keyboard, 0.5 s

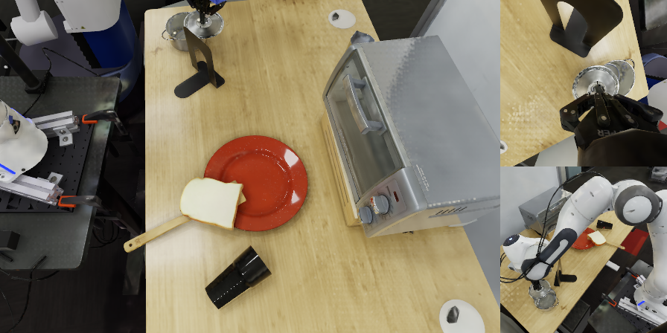R -135 657 806, -14 99 0, -93 -13 34, 3. Camera 747, 0 90 44, 100 0 0

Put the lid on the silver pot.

> a8 w5 q3 x3
